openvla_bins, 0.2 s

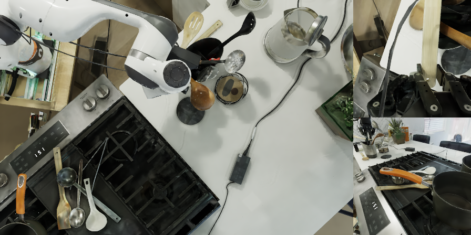R -33 -117 1258, -10 -3 99, 90 42 10, 26. Camera 1433, 0 -9 -100

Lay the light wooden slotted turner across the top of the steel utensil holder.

127 126 129 128 128 136 0
